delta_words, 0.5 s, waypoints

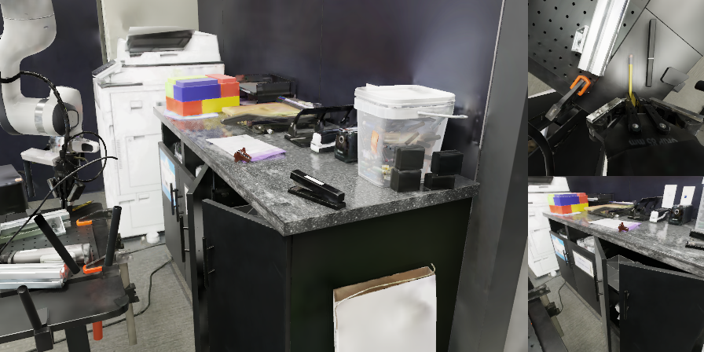R -569 559 1270, -7 98 -17, -86 3 51, 7. Camera 579, 0 34 94, 100 0 0

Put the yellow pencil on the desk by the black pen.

R left 2 down 8 tipaway 0 close 7
